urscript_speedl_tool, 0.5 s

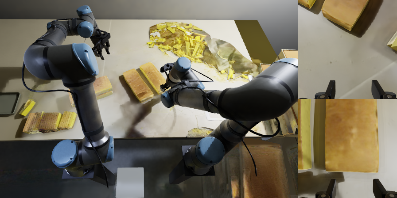R 137 919 629, -13 97 22, 86 0 50, 58. L -280 859 851, 22 97 -14, -51 -1 -86, 58. Camera 988, 2 86 51, 100 -2 0

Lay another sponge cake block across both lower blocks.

speedl(in_tool([0.000, 0.000, 0.000, 0.00, 0.00, 0.00]), a=5) # right
rq_move(85) # right
speedl(in_tool([-0.131, 0.417, -0.055, 0.28, 0.00, -1.01]), a=5) # left
rq_move(87) # left
